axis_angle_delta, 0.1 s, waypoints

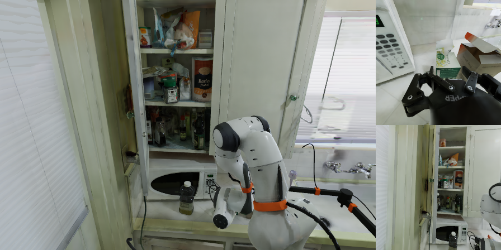R 426 -251 97, 49 -78 -40, -85 -53 0, 87. Camera -240 526 978, 77 -52 -37, -55 -83 0

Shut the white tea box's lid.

position: 0.7 -0.7 5.7; rotation: -0.32 0.70 0.64 0.7; gripper: 8.8
